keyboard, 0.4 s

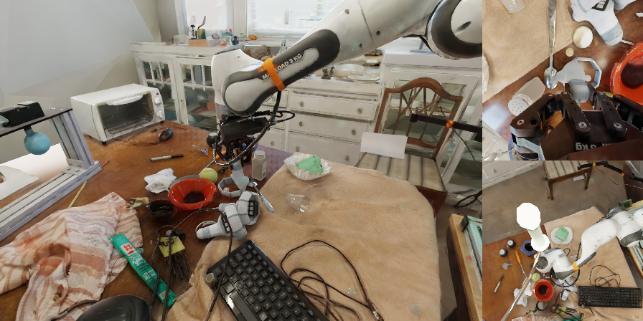R -21 412 669, 6 100 2, -93 6 -37, 33. Camera 516, -1 51 86, 100 1 0

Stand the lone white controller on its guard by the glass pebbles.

> x33
